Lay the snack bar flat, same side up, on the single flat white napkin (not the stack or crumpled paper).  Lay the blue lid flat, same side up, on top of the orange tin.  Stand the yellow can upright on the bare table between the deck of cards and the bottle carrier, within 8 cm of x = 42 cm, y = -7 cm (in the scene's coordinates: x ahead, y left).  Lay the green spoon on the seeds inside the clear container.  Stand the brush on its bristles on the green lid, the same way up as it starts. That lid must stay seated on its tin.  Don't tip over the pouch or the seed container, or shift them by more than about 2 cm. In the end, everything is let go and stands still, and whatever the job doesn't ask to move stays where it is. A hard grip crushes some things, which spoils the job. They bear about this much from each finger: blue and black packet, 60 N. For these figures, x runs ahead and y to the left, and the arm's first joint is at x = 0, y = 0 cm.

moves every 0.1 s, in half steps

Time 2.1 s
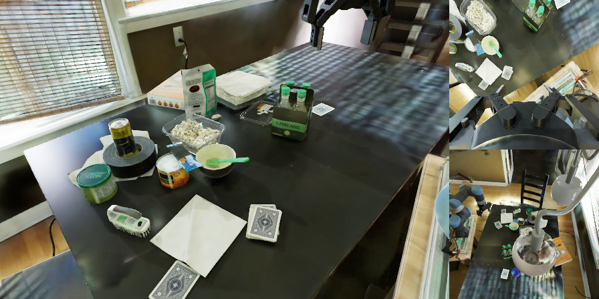C537 R552539371501600498598499518085

R494506505500498500500
R476520521499490498500
R452544542496478498500
R426572558493466495500
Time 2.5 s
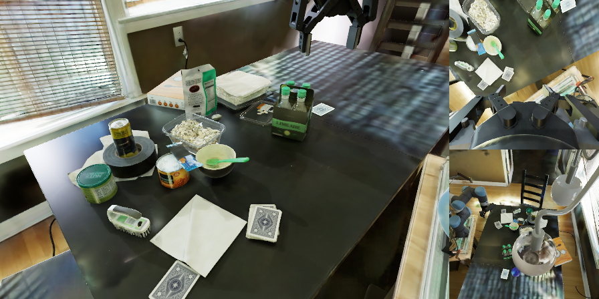C537 R547544376502600497596499526085

R407600564492458494500
R392626562492452494500
R385648554489448494500
R385666541489448494500
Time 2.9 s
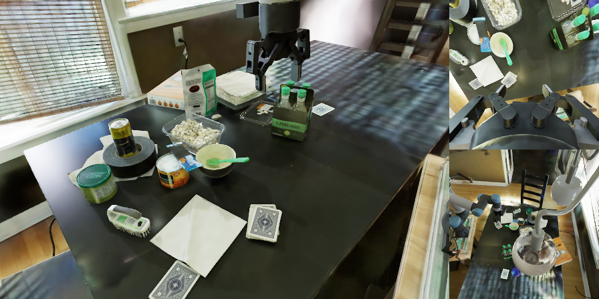C537 R527567387507600493584498554085

R392674525489450494500
R406672507490454495500
R425654493490458495500
R447624488492468497500
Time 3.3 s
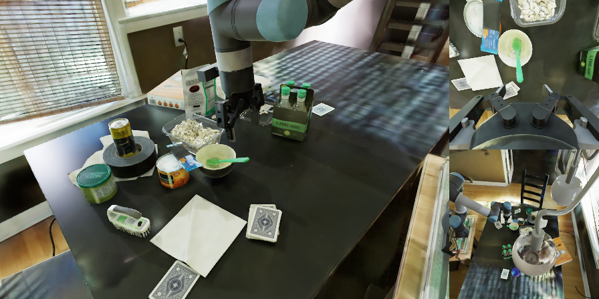C537 R511596388512599490566499575085

R468580488496480498500
R488536495499492498500
R497510497
R502504499
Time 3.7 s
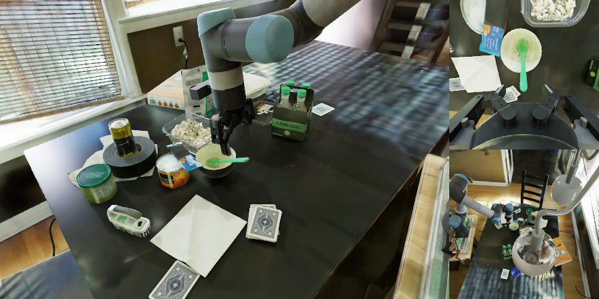C537 R508603388514599490561500579085

R502504496
R502504499
hold
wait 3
R500512497500498500460
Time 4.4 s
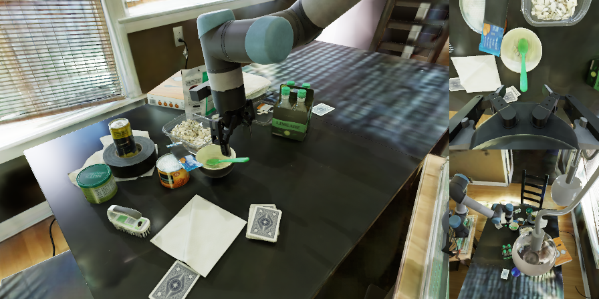C537 R508603388514599490561500579084

R502524496500498500460
R500526494500498500460
R500526497500498500474
R499528498500498500489
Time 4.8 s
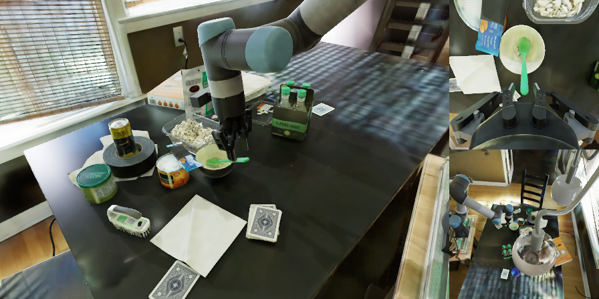C537 R508607387514599490560500580044

R500534500
R502530499
R502524499
R502518499
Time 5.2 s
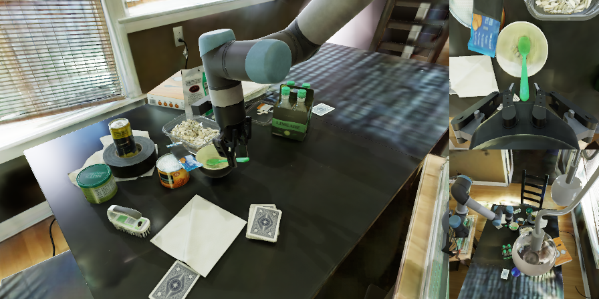C537 R508612387514599490560500580043

R500510500500500500460
R500506500500500500460
R500502500500500500460
R500502500500500500473
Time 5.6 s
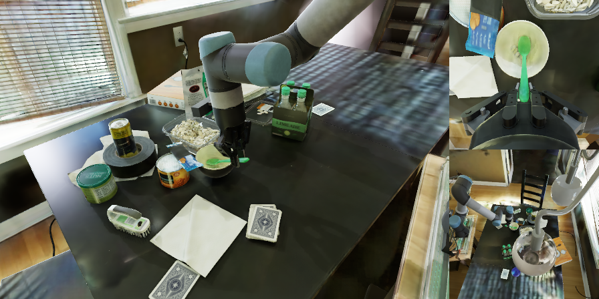C537 R508613387514599490560500580019

R502500499500500500481
R500500500500500500481
R500500500500500500481
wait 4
R500480500504500507490
R500460500509500513490
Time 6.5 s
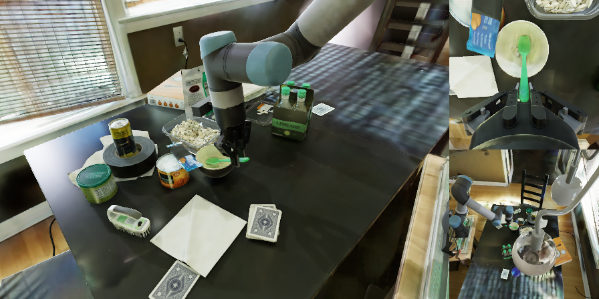C537 R508612387512599491560500580019

R498438501514500519490
R497432503515500521490
R497454503510500515490
R498478501505500506490
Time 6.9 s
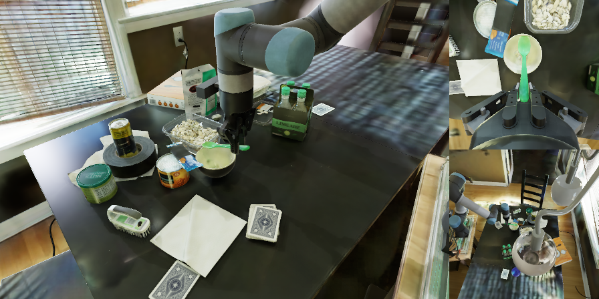C537 R507603387502600499559500580019

hold
hold
hold
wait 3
R483502526502500506490
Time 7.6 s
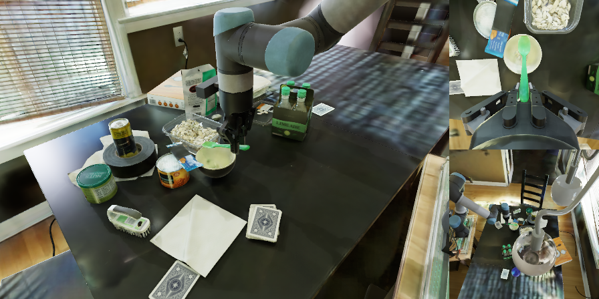C537 R507602387502600499559500580019

R440510586509500516490
R393524661518500527490
R371538706523500533490
R385544700523498530490
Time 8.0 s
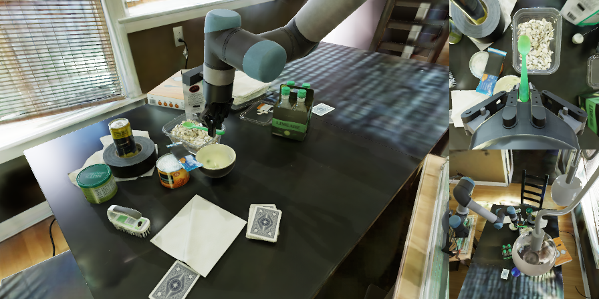C537 R489606415485598510559501581019

R424536642518498521490
R467522568508500509490
R495510515
R502506499
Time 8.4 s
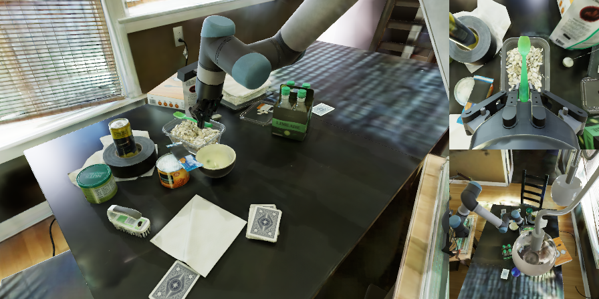C537 R482609429478596516559500581019

R502506499
R500506500
R502506499
R502504499
hold
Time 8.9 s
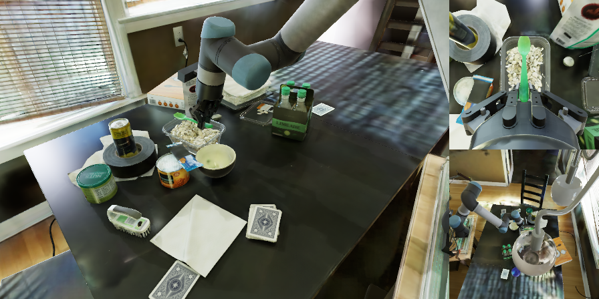C537 R482610428478596516559500581019

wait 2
R500512503
R499524508
R499526508500502500490
R500524506
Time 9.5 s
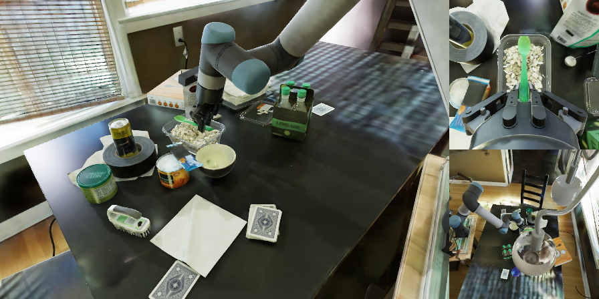C537 R482613429479596516560500580019

R500524503
R500524500
R500520500
R502514499
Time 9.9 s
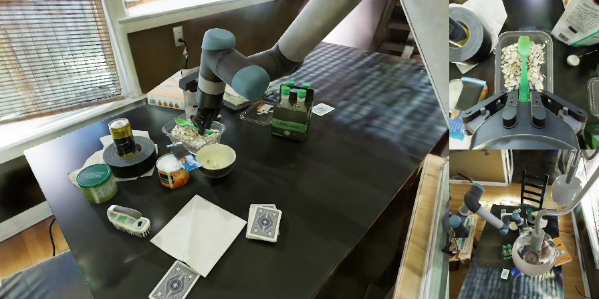C537 R482617430478596516560500580019

R502510499
R502506499500500500517
R500504500500500500517
R502504499500500500517
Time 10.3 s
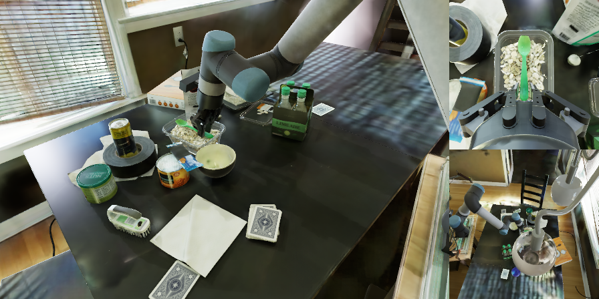C537 R482617430478596516560500580031

R502502499500500500510
hold
hold
hold
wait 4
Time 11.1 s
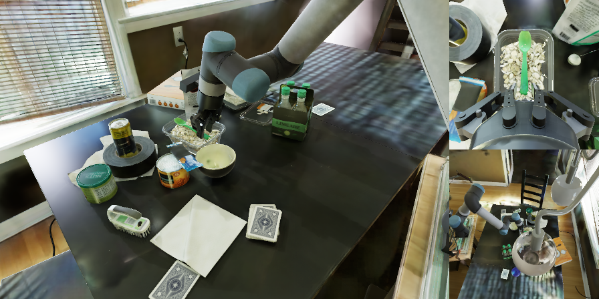C537 R482618430478596516560500580036

R500470500500500500513
R500440500500500500513
R478420466493512492528
R457420432485526486517
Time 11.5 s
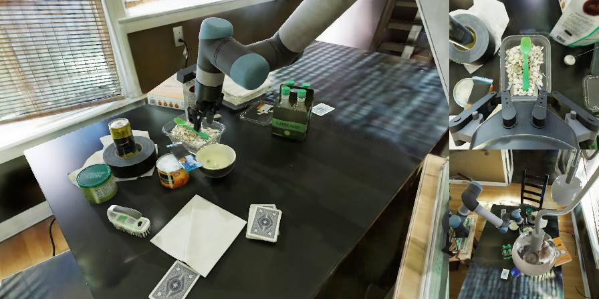C537 R481609426482597514563501577055

R459446440490522488515
R479470476497510497500
R496490501
R497492500
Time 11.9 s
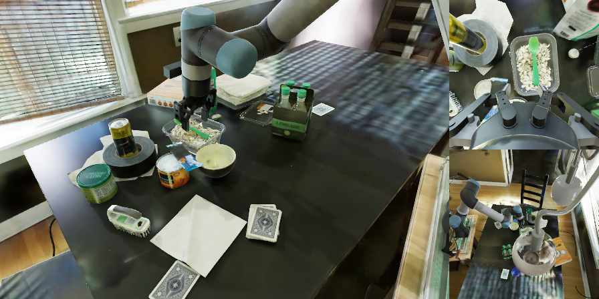C537 R477605421486598512569501573064

R500492500
R498492501
R498494501
hold
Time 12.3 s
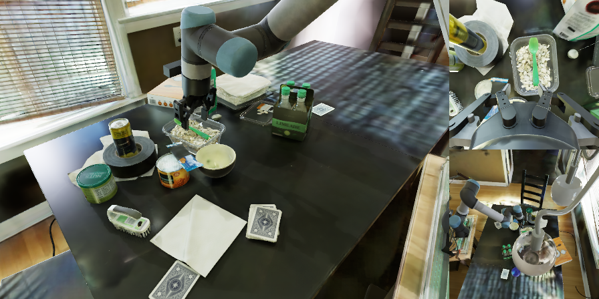C537 R477604421486598512569501573064

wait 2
R492502488496504498500
R473510463489514494500
R453518430483526486500
R443526409480532483500
